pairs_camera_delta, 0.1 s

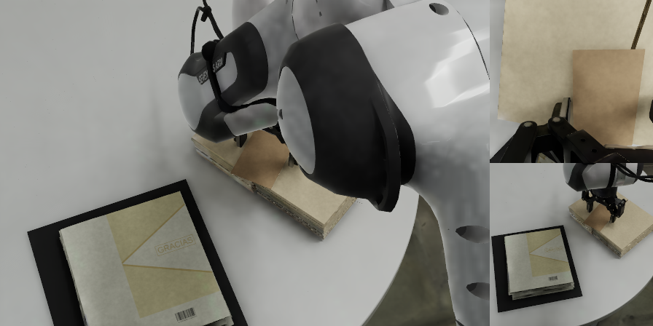R 32 -16 1168, 2 56 83, 90 36 -26, 78. Camera 1032, 0 -55 -84

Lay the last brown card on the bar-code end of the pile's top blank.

position x=-2 y=+0 z=+6 rotation rx=+0.4 ry=-1.3 rz=-0.5 grip=-1
